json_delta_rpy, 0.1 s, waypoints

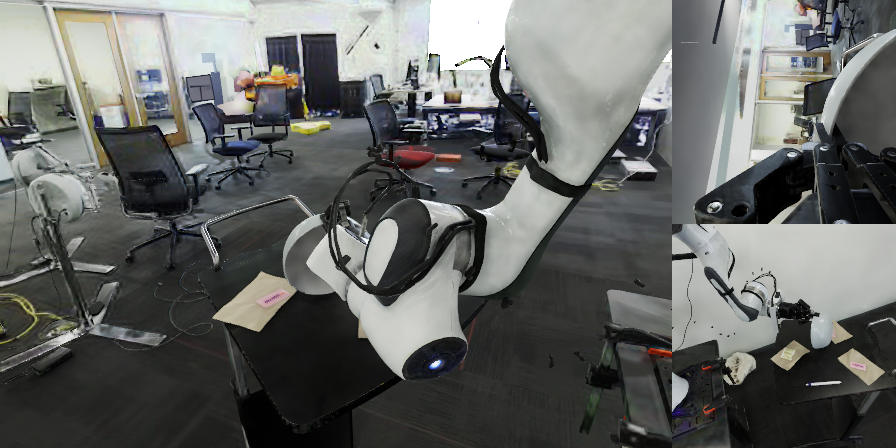R 663 3 180, 70 -71 4, 2 -3 -100, 4. Camera 362 538 449, 43 -80 -41, -89 -45 -5

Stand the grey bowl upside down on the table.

{"arm": {"position": {"x": 9.8, "y": -1.8, "z": -6.0}, "rotation": {"roll": -9.6, "pitch": -10.1, "yaw": 1.0}, "grip": 0.00}}
